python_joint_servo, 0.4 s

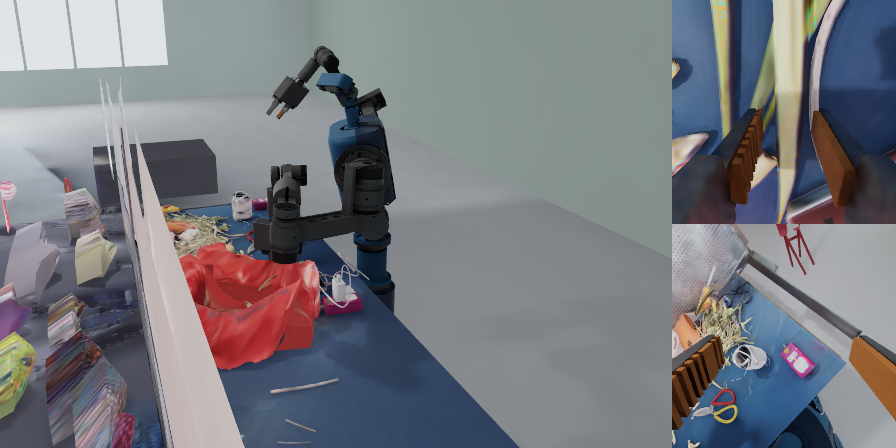R joints 75 5 -116 -76 -110 -113, 360 -497 358, 63 1 -77, -42 -83 -36, 68. L joints -15 54 -122 -94 91 26, 296 232 25, 0 1 -100, -93 37 0, 26. Base. Head 30 58. Camera 122 2013 822, 0 -94 -34, -100 0 0
right.servo_j([1.306, 0.095, -2.024, -1.332, -1.921, -1.965])
right.gripper.move(0.068)
left.servo_j([-0.269, 0.940, -2.137, -1.639, 1.582, 0.445])
left.gripper.move(0.026)
base.move(0.000, 0.000, 0.000)
head.move(0.525, 1.009)

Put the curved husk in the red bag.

left.servo_j([-0.255, 0.940, -2.137, -1.625, 1.582, 0.445])
left.gripper.move(0.024)
head.move(0.522, 1.010)
